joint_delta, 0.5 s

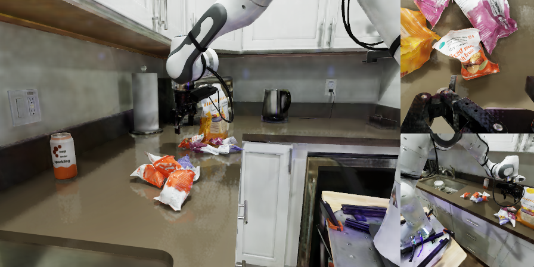R joints -17 33 -11 -97 -4 140 -11, 639 -343 83, 9 -22 -97, 19 96 -20, 88. Camera 237 529 282, 35 -91 -22, -93 -36 0

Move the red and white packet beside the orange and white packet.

R461610522604525489463500
